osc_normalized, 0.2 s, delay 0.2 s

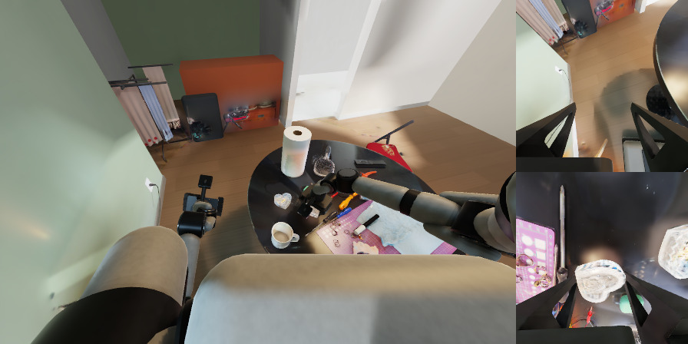R 466 -165 29, -1 -1 -100, 67 74 -1, 69. L 457 269 105, 76 14 -64, 0 -98 -21, 89. Base. Camera 62 61 668, 70 1 -72, 1 -100 -1

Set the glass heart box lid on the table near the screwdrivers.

[0.006, -0.005, -0.019, -0.001, -0.004, 0.002, -0.41, 0.000, 0.000, 0.000, 0.000, 0.000, 0.000, -0.98, 0.000, 0.000, 0.000]
